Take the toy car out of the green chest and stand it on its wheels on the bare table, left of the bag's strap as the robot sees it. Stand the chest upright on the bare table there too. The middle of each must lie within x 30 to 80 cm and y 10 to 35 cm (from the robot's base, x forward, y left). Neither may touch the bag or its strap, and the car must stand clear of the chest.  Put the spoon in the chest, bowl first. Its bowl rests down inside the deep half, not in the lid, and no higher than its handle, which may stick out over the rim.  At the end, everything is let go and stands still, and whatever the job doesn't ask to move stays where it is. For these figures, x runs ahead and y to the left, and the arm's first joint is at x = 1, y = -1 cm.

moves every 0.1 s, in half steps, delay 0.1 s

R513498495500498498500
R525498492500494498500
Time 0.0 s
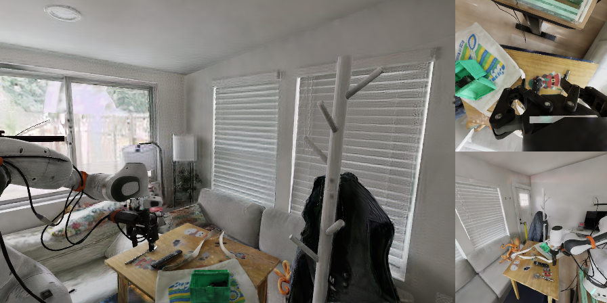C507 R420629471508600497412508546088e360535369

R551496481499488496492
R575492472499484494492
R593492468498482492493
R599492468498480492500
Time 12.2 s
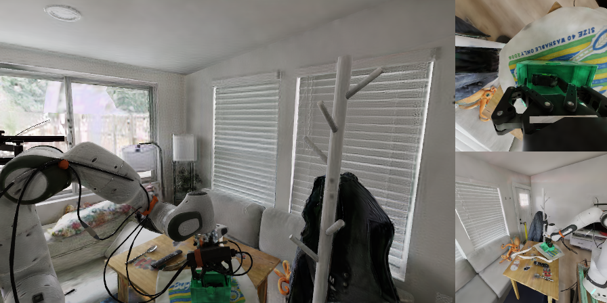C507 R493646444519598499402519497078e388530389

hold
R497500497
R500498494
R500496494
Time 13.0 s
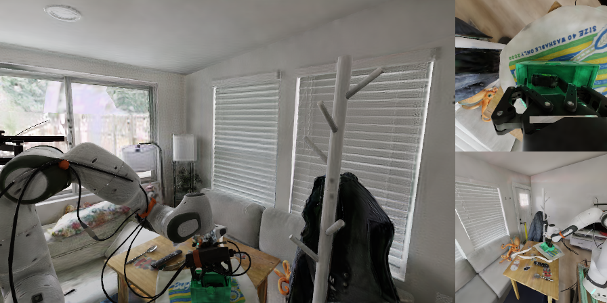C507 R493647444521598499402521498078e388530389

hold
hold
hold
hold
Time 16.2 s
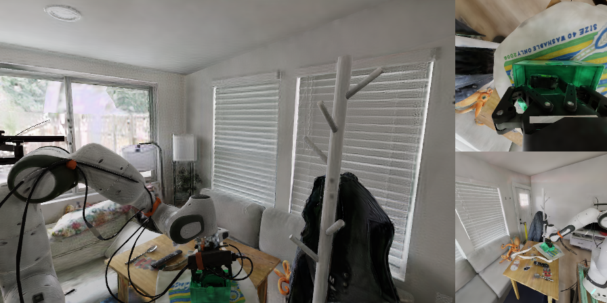C507 R493650444515599499401515497072e391531392

R498498499500500500460
R496498501500500500460
R496500501500500500460
hold
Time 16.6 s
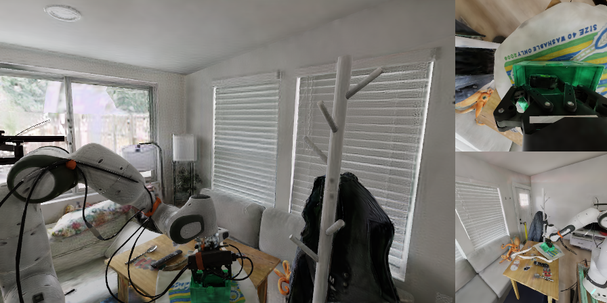C507 R492650444515599499401515498069e390531391

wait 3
R498486499
R500472500
R500446500
R502422500
R503406503
R503400503
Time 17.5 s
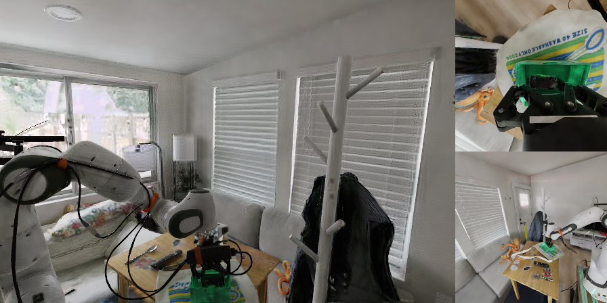C507 R491641444515599499401515498069e387530388

R501410510495496497490
R498420517493494498490
R492438527489492497490
R491452535484490494490
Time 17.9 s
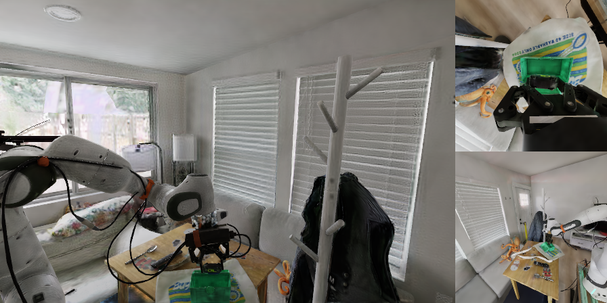C507 R489629446515599500401515496069e382530384

R487468545479488491490
R483480554477488489490
R477492564474488488490
R474500569472488487490
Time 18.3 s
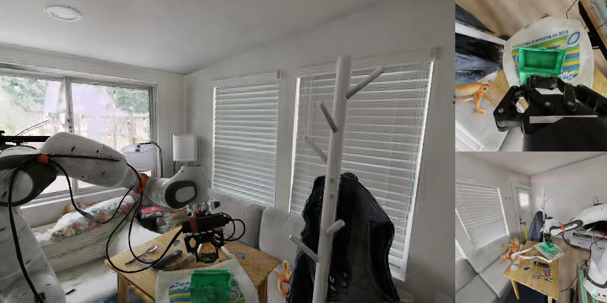C507 R485625452518598494402517487069e381530385

R476506574472488487490
R479508578470486487490
R483510579470486487490
R484512583469486485490
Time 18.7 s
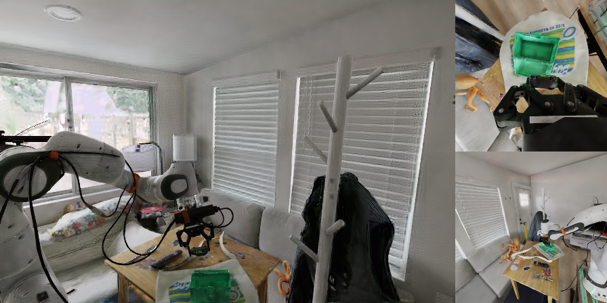C507 R475625464524596483405520475069e381530389

R485512585471486485490
R485512586471486485490
R483512587472486487490
R484510589472486487490
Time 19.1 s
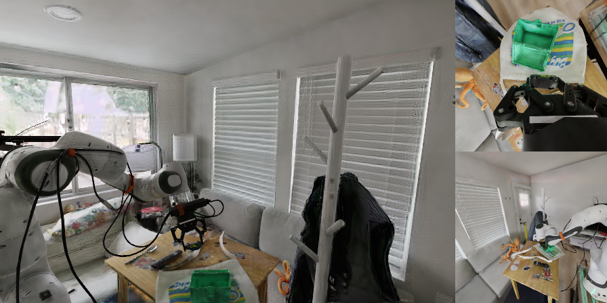C507 R469626474531592475409521465069e383530395

R484512591471486485490
R483512593471486485490
R483514595473486484490
R482514598474486486490
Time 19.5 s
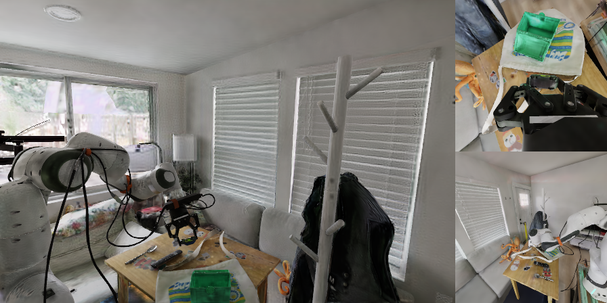C507 R462627485538586467414520453069e386532404

R482514598474486486490
R480516598473486484490
R480516600473486484490
R479518603473484484490
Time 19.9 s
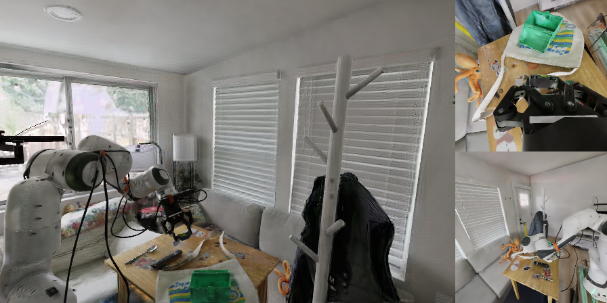C507 R456628496546579460420518443069e389535415

R477518603476484486490
R477520605476486486490
R477520603476486486490
R477520605476484486490
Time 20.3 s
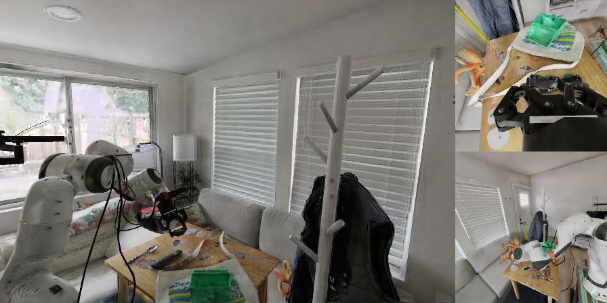C507 R449629507554571455427514434069e390540427

R476522605474484488490
R476522605474484488490
R475528603474484488490
R476534601475484490490
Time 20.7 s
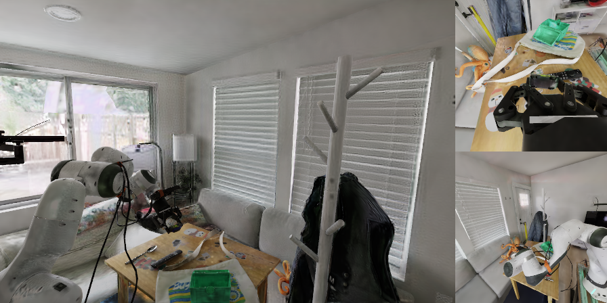C507 R442630519563562453434510426069e389548439

R477546597477486491490
R480554592479486491490
R485562585481490490490
R488562575483492492490
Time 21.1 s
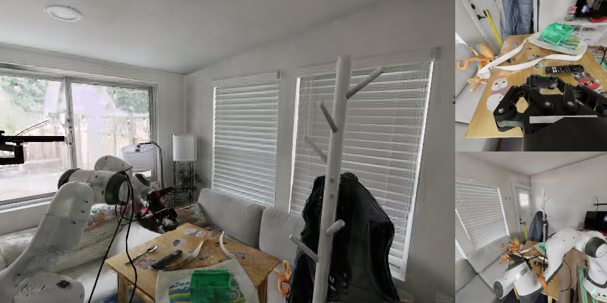C507 R435635531570554452441504419069e386559451

R496556565486494493490
R502552555490496494490
R508546546493496496490
R510540539493498496490
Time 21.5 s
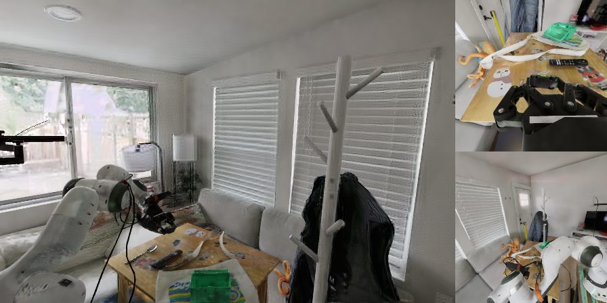C507 R432641537572550452444501417069e384568458

R510534532495498495490
R509530529495498495490
R511530526497498495490
R512532522497498495490
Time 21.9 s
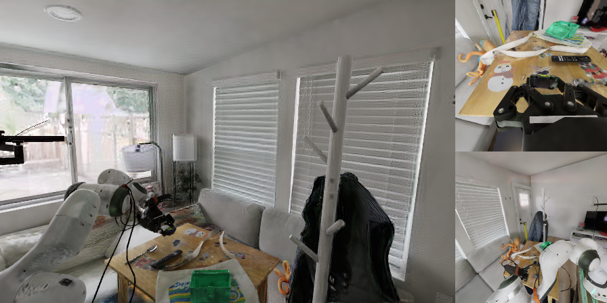C507 R431645539572549451444500417069e384573461

R513532519497498495490
R515530517
R515524517
R517520516
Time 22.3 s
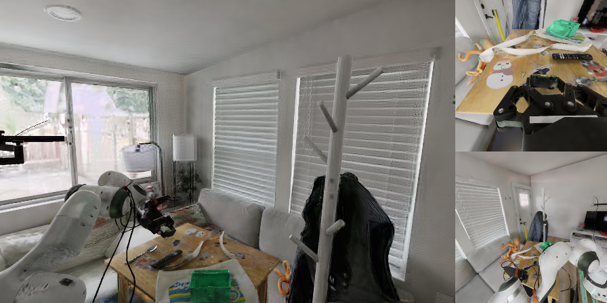C507 R431647540572549451445499417069e383574462

R517516516
R515514517
R515514517
R515516517
R514516513
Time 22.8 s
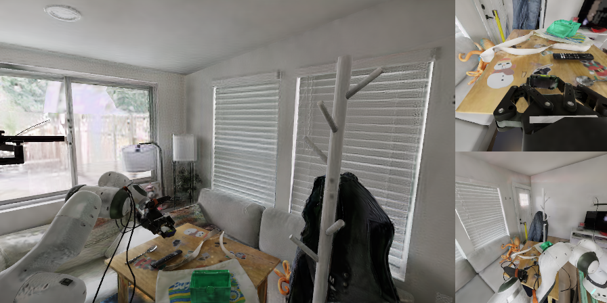C507 R432648540573548451445499417069e383576462

R509512510
R503506505
hold
R498494500
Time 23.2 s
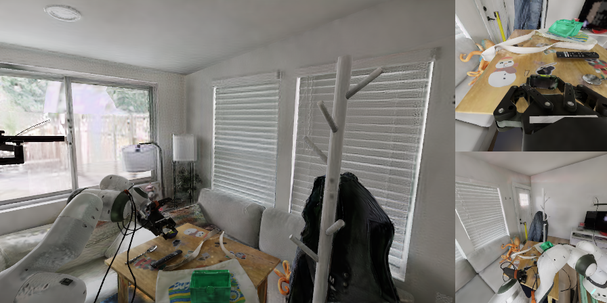C507 R433650542574547451445500416069e383579464

R498492499
R500496498
R501498496
R501500496
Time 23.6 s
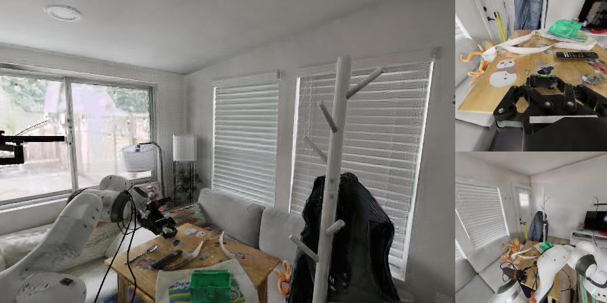C507 R433649542574547451445500416069e383579464

R501500496
R501500496
R501500496
R501500496
R501500496500500500519
R501500496500500500519
R499500496500500500519
R499500496500500500514
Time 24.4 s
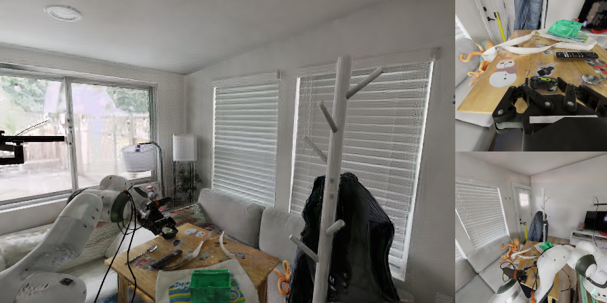C507 R433650542574547451445500417079e383579464

hold
hold
hold
hold
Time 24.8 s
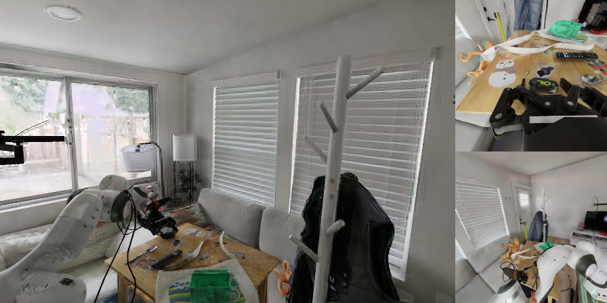C507 R433649542574546451445499416088e383579464

hold
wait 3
R499502502506500509500
R497502505512502513500
R493502506522502527500
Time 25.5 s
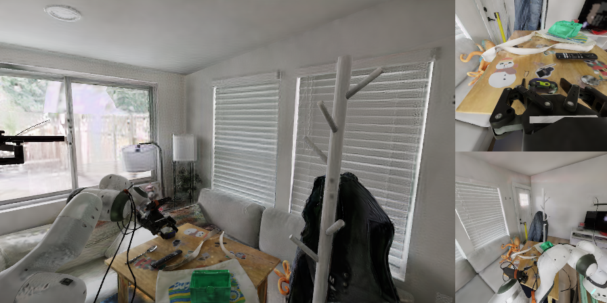C507 R433649542574547451445499416088e384578463

R489500507528504538500
R486498503534504543500
R486494502535506547500
R485498498537504546500
